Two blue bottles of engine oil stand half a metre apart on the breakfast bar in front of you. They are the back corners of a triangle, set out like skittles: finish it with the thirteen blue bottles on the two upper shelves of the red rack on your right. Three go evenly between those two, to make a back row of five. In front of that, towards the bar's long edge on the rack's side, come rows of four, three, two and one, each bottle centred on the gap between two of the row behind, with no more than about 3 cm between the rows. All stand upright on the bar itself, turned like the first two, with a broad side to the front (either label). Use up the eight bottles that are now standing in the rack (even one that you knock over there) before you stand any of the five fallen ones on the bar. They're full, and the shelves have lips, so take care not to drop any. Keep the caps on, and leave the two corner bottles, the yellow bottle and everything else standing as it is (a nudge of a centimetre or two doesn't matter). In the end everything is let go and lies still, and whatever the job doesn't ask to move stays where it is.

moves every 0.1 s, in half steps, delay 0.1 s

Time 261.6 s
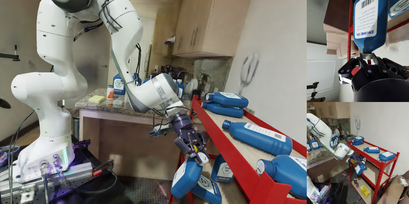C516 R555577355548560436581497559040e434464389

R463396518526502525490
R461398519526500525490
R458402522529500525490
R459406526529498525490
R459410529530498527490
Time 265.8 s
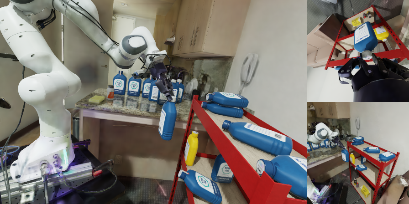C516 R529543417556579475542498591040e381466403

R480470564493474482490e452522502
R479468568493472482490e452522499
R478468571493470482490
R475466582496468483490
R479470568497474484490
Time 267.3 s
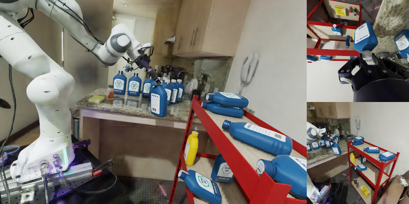C516 R514532458571570507492499600040e371470391

R477452590503466497490
R484458577503472497490
R484462584504472499490
R486468588503470500490
R483468598503468503490
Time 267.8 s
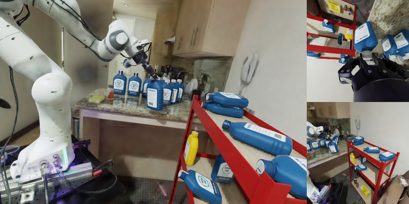C516 R508528470569570519475498597040e373469385

R489472586503472503490
R488474588503472503490
R487476593501472502490
R483476601500470503490
R487476587501476502490
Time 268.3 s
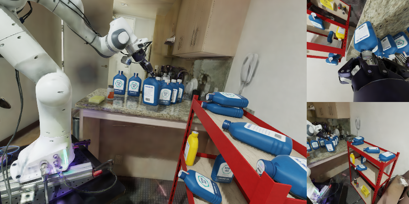C516 R502526485562572531457498590040e380466383

R488478591501476502490
R486480595500474503490
R483482604500472503490
R488484588501478504490
R487486593501478504490
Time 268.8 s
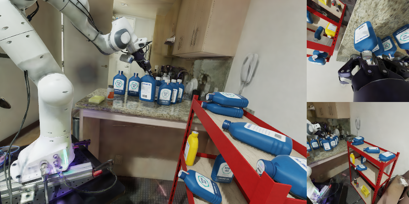C516 R497525498555574539445498583040e387464384

R486486595500476503490
R483488606500474503490
R487488590500478503490
R488490594501478504490
R488492597500478503490
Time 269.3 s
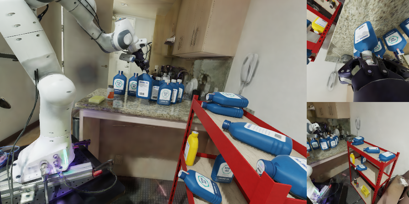C516 R492525512547576545434497575040e396462388

R484492605500476503490
R488492591500480503490
R486494595500480503490
R485494599498480504490
R481496608498478504490
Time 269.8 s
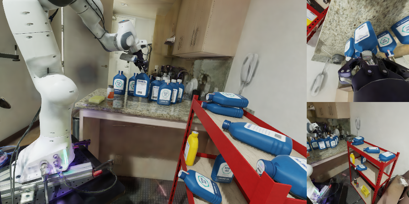C516 R487526526540578549425497566040e403461394

R487494587501482504490
R492500593501484504490
R498506596500484503490
R499508592501486502490
R508516596501490502490
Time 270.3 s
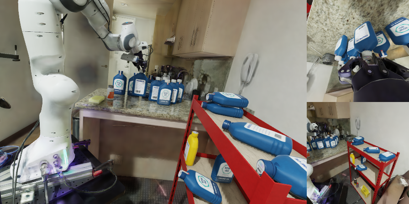C516 R484528540532580551417497556040e411461403

R515520589503494500490
R520518580
R520520564
R517520551
R514518541507502499490
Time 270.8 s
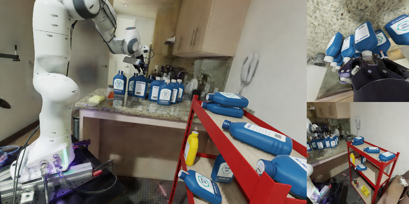C516 R485534549529581551415496553040e417463411

R510514533507502499490
R507504530509502498490
R508502528509502498490
R506502526507502496490
R507504523507504496490
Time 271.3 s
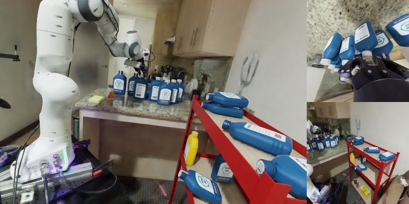C516 R486538551528581551415496553040e420464414

R505508522507504496490
R504506520507504499490
R503506519507504499490
R501506517507504499490
R501506517507504499490
